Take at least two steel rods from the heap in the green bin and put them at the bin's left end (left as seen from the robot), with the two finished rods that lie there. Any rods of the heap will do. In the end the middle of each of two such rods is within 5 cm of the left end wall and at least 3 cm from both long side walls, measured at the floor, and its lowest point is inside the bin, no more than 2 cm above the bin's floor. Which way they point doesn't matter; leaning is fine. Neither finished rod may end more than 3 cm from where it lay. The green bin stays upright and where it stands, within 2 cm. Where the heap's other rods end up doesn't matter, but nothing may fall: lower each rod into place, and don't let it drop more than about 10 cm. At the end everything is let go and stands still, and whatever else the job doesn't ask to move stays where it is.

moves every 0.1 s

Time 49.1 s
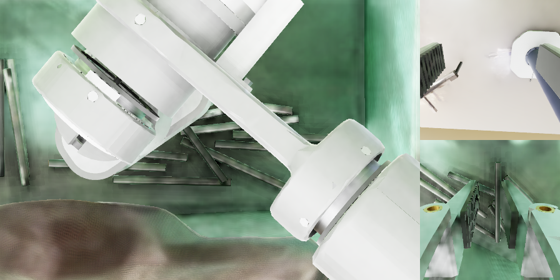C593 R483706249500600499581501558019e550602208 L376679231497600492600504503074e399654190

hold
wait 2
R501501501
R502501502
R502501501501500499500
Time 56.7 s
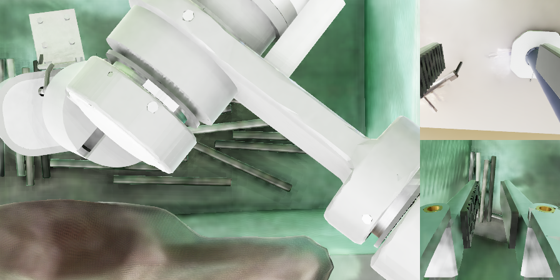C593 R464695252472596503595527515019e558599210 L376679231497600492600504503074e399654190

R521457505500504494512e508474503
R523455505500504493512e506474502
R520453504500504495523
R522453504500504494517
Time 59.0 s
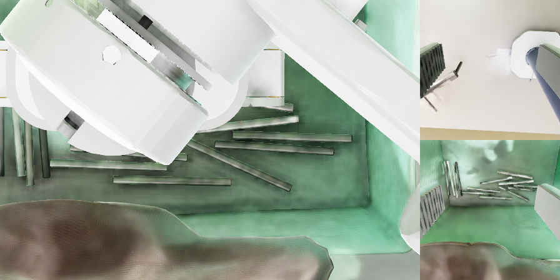C593 R485656255492600504600508501074e560574209 L376679231497600492600504503074e399654190

done
